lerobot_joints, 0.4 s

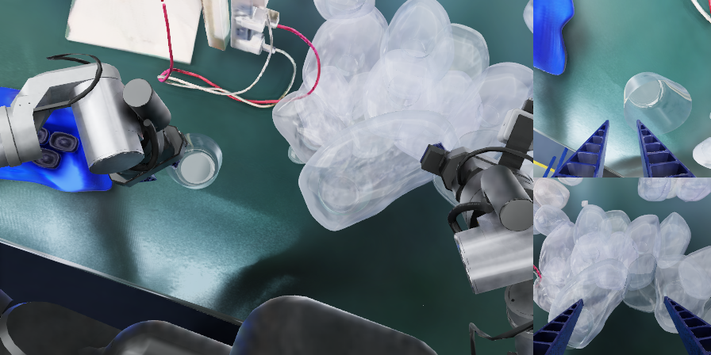R joints -36 -29 13 -129 -26 109 -47, 432 -170 216, 59 7 -81, -2 -99 -10, 103. L joints -38 80 -48 -121 74 71 -10, 286 268 95, 5 -6 -100, 75 -66 8, 36. Camera 136 37 1108, 19 7 -98, 34 -94 0
{"right_j1.pos": -35.6, "right_j2.pos": -29.4, "right_j3.pos": 12.7, "right_j4.pos": -128.7, "right_j5.pos": -26.3, "right_j6.pos": 108.8, "right_j7.pos": -47.0, "right_grip.pos": 100, "left_j1.pos": -38.0, "left_j2.pos": 80.2, "left_j3.pos": -48.1, "left_j4.pos": -121.0, "left_j5.pos": 74.3, "left_j6.pos": 70.6, "left_j7.pos": -9.8, "left_grip.pos": 34}

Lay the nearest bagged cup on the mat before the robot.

{"right_j1.pos": -60.7, "right_j2.pos": -36.4, "right_j3.pos": 35.8, "right_j4.pos": -106.9, "right_j5.pos": -53.8, "right_j6.pos": 109.5, "right_j7.pos": -13.6, "right_grip.pos": 100, "left_j1.pos": -35.8, "left_j2.pos": 98.7, "left_j3.pos": -40.4, "left_j4.pos": -128.9, "left_j5.pos": 89.1, "left_j6.pos": 66.9, "left_j7.pos": -4.2, "left_grip.pos": 93}
